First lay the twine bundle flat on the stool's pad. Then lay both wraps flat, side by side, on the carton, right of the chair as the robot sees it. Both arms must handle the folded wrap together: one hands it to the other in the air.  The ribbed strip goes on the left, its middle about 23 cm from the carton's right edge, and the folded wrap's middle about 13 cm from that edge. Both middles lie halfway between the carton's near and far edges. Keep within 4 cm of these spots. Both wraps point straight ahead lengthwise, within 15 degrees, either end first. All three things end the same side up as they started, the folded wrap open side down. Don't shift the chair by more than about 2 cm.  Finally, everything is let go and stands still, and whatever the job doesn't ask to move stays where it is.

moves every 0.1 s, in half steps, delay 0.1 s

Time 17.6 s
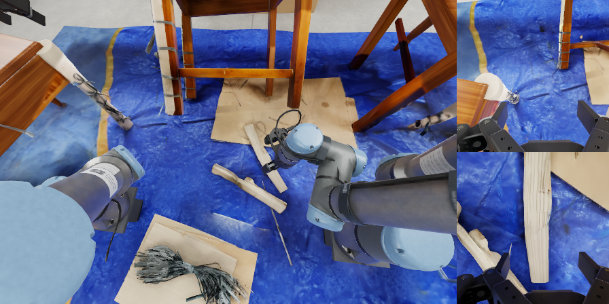C569 R541680303497600509591499541087 L378563358509588547599498486088

hold
hold
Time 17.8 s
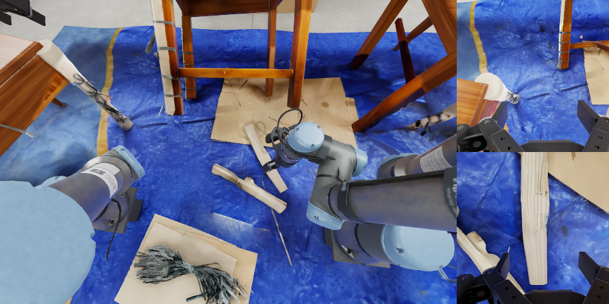C569 R541680303497600509591499541087 L378563358509588547599498486088

R493524499
R487548495497498499500
R485576496
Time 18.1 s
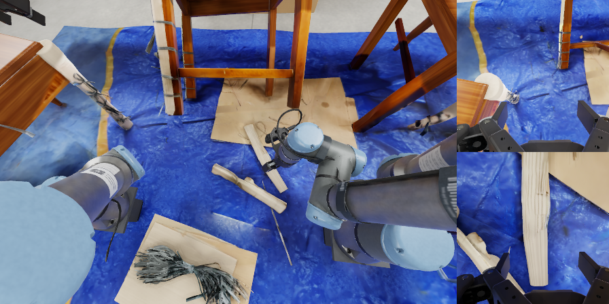C569 R540683303497600509591500541087 L378563358509588547599498486088

R486582498
R490576502
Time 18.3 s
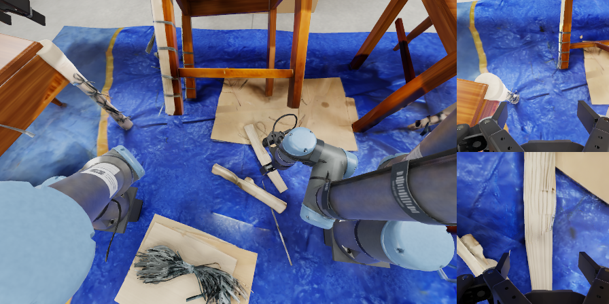C569 R538691302497600508591499542087 L378563358509588547599498486088

R495566503
R497546503
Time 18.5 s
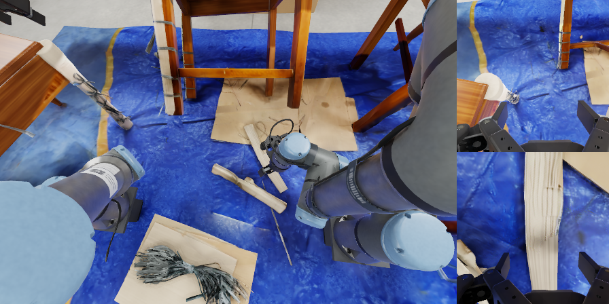C569 R538697302497600508591500542087 L378563358509588547599498486088

R499536503
R496516502
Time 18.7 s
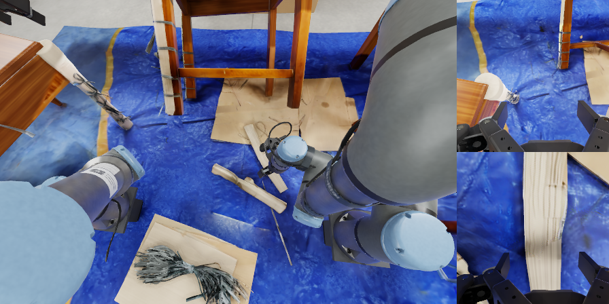C569 R538700303497600508591499542087 L378563358509588547599498486088

R498508501
R498500501499500503460
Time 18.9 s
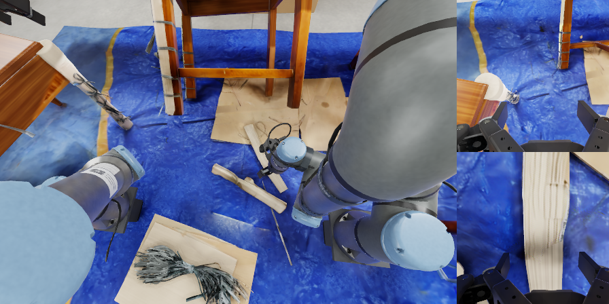C569 R538701303497600508591499542087 L378563358509588547599498486088

R498498501498500501460
R500498500500500500460
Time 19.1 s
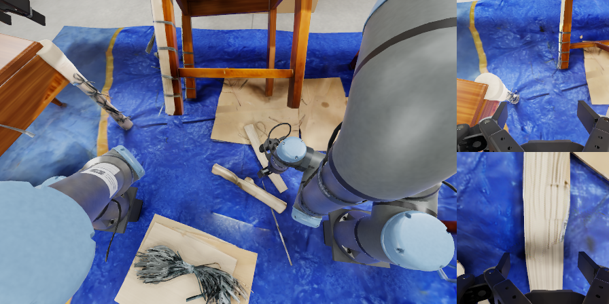C569 R538701303496600507591500542071 L378563358509588547599498486088

R500500500500500500460
R498500501501500502460
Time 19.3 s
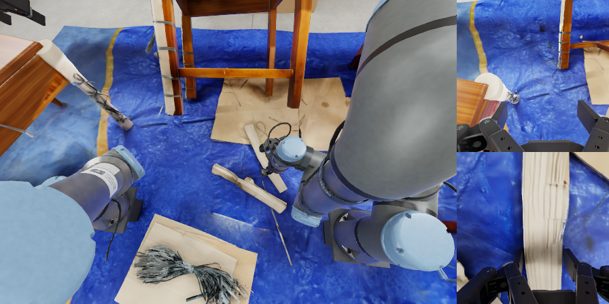C569 R538701303497600508591500542052 L378563358509588547599498486088

R500500500500500500460
R502500499499500498460
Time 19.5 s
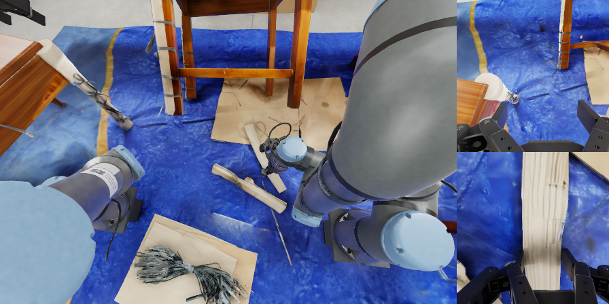C569 R537701303496600507591500542052 L378563358509588547599498486088

R500500500499500498460
hold
